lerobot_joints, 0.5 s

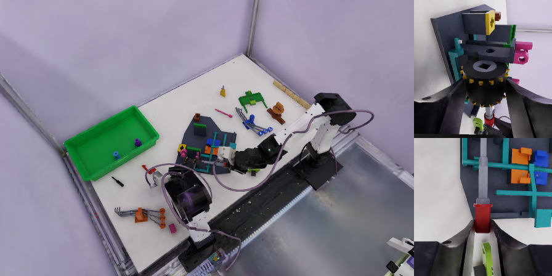R joints 73 94 51 -9 33 12, 188 26 71, 65 35 -68, 65 -71 26, 20. L joints -7 97 5 74 25 -76, 293 169 67, 81 -51 -28, 18 -24 95, 56. Camera -167 411 1055, 45 -33 -83, -60 -80 0
{"right_j1.pos": 72.8, "right_j2.pos": 93.8, "right_j3.pos": 51.4, "right_j4.pos": -9.1, "right_j5.pos": 32.6, "right_j6.pos": 12.3, "right_grip.pos": 23, "left_j1.pos": -6.7, "left_j2.pos": 96.7, "left_j3.pos": 5.2, "left_j4.pos": 74.0, "left_j5.pos": 24.5, "left_j6.pos": -75.7, "left_grip.pos": 64}

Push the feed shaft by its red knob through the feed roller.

{"right_j1.pos": 72.8, "right_j2.pos": 93.8, "right_j3.pos": 51.4, "right_j4.pos": -9.1, "right_j5.pos": 32.6, "right_j6.pos": 12.3, "right_grip.pos": 0, "left_j1.pos": -10.8, "left_j2.pos": 98.5, "left_j3.pos": 4.4, "left_j4.pos": 78.0, "left_j5.pos": 17.0, "left_j6.pos": -78.9, "left_grip.pos": 17}
